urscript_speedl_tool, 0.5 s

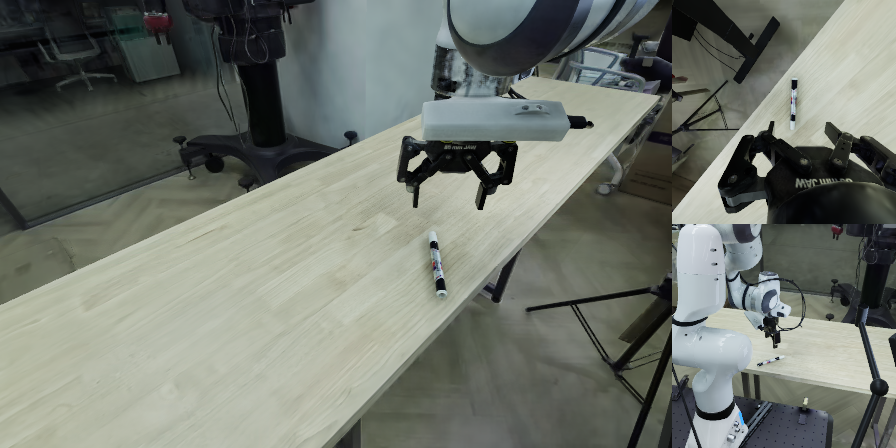R 150 292 403, 0 100 0, -99 0 12, 88. Camera 408, -3 62 79, 100 5 0

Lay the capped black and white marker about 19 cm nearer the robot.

speedl(in_tool([0.000, 0.001, -0.001, 0.00, 0.00, 0.00]), a=5)
rq_move(0)
